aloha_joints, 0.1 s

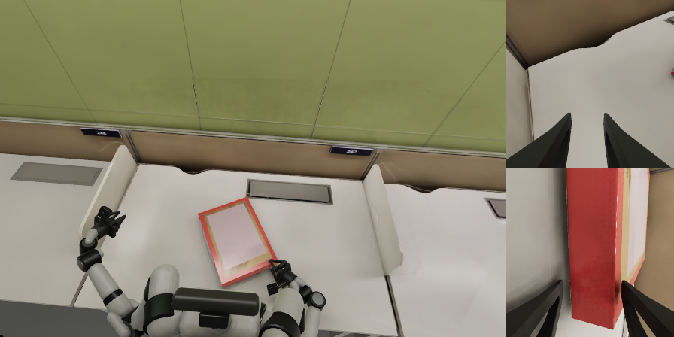R joints 47 20 28 -124 -68 -64 -19, 291 -158 34, 60 68 -43, 41 21 89, 55. L joints 19 28 60 -107 9 16 -76, 394 529 217, 87 -30 -39, -38 -91 -17, 30. Camera -113 -68 1244, 63 3 -78, 8 -100 2
[0.331, 0.493, 1.046, -1.870, 0.165, 0.271, -1.324, 0.34, 0.819, 0.348, 0.483, -2.168, -1.185, -1.125, -0.332, 0.61]

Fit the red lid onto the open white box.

[0.331, 0.493, 1.046, -1.870, 0.165, 0.271, -1.324, 0.35, 0.828, 0.337, 0.504, -2.178, -1.165, -1.148, -0.332, 0.62]
